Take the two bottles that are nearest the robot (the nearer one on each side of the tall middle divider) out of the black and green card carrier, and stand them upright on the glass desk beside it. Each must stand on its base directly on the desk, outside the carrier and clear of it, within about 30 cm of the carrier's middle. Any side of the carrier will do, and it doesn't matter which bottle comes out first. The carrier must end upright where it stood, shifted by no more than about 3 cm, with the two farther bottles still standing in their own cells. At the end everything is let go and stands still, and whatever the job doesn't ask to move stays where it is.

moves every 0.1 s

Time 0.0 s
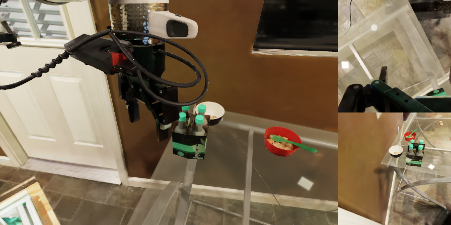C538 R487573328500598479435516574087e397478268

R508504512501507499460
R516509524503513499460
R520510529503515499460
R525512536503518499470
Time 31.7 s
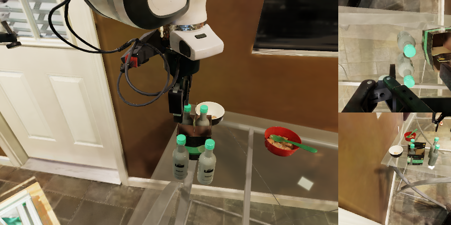C538 R506583358500600500526500597066e419473286

done
